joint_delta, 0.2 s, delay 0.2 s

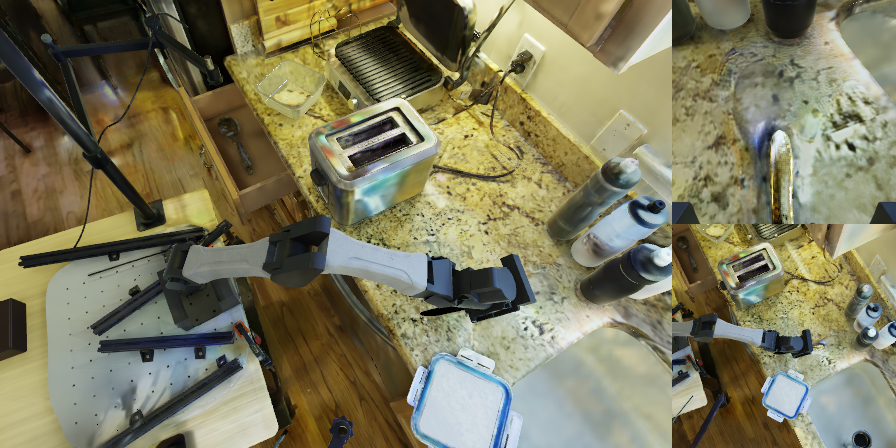R joints -36 154 132 -19 -12 -9, 555 -365 13, 73 -27 -63, -35 -94 -1, 38. Camera 156 -398 826, 22 40 -89, 88 -48 0

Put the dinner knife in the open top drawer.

R499494497498500500462
